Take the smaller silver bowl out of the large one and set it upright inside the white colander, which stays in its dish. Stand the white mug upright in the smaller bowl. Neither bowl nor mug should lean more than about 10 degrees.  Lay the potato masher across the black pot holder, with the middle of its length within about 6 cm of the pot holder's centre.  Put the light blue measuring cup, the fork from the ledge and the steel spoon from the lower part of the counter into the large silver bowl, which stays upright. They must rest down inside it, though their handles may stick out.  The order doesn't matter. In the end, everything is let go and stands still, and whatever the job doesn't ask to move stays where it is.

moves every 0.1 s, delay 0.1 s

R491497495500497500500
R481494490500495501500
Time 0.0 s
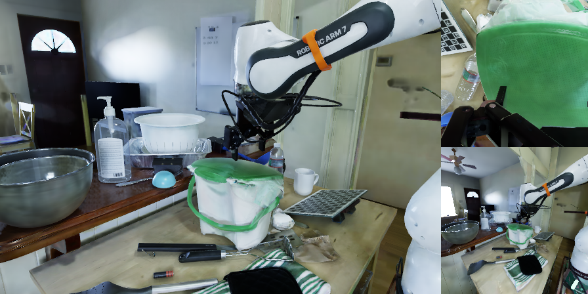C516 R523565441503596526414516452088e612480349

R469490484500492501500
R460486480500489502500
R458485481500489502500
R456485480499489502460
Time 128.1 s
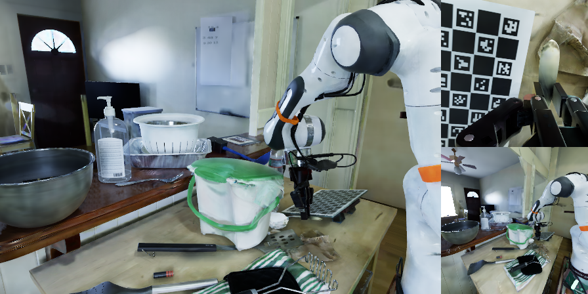C516 R576622459515593466434483426018e580487387

R516482484502505490490
R514481482503505493490
R510479482504504495490
R507478482504503497490
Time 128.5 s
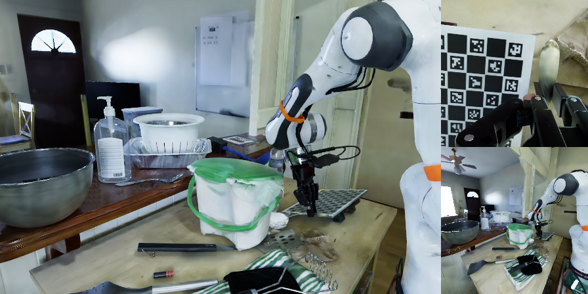C516 R581618458523592468432492428018e586485385

R504478483504502500490
R502478484503501501490
R501478485503501503490
R500478486504501503490
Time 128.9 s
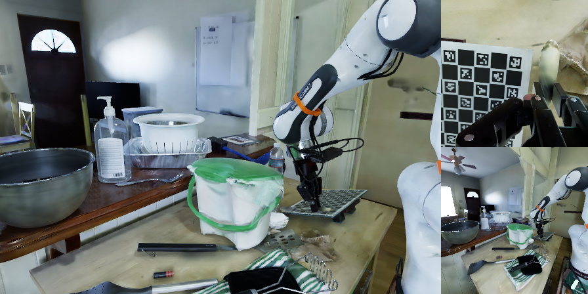C516 R582612457525593472432497427018e600482383

R499479487504500503490
R499479488504500503490
R500479489504500503490
R502479490505500502490
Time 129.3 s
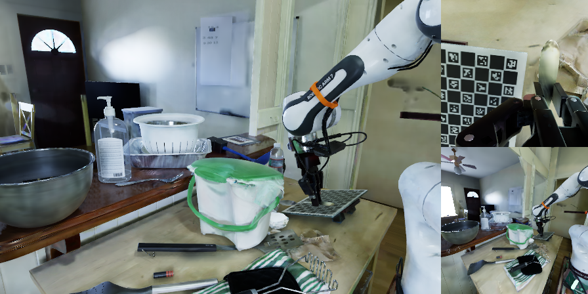C516 R581606456523594476434497425018e614481380

R503480491505500502490
R503481491505500502490
R504487491504501501490
R505492492503501500490
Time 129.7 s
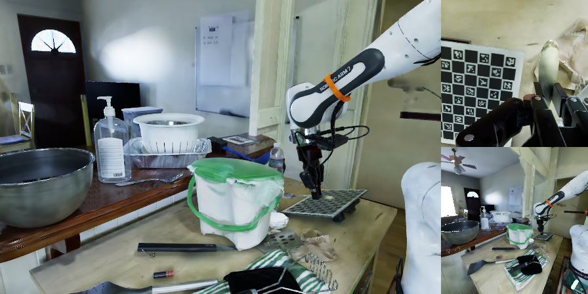C516 R580600455520596480435498424018e623482378

R505497492
R506500493
R506501493501502498490
R506501494501502497490
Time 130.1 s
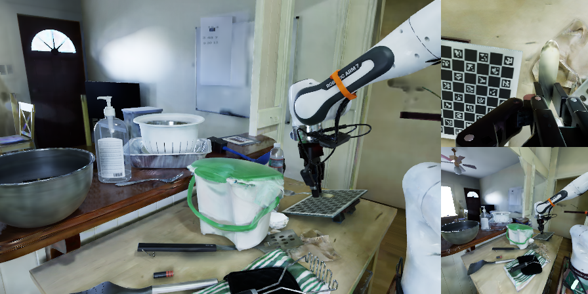C516 R580600454519596481435498424018e627482377

R505501495
R502500496
R501499498
hold
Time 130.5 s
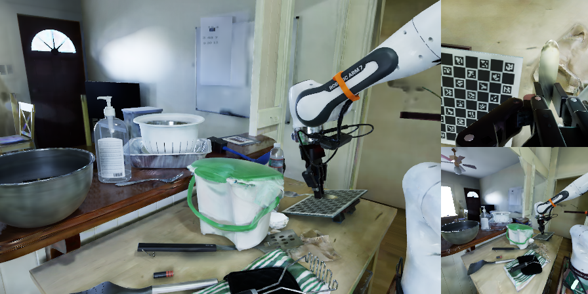C516 R582600453521596482434500425018e629483376

hold
hold
hold
hold
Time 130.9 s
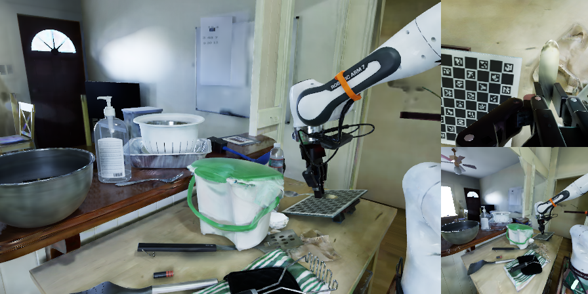C516 R581599453521596482434500425018e631483375

R496489503501499502490
R492477505502499503490
R485456509504498506490
R481439513505498509490
R475427514506498511490
R471422513506498512490
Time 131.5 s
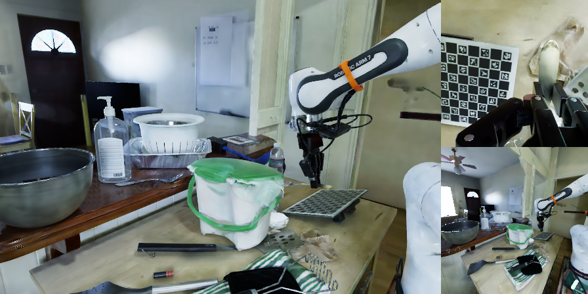C516 R576586456516598487436500423018e635485373

R463423508506497513490
R456427504504496513490
R447434497503494512490
R439440493502493511490
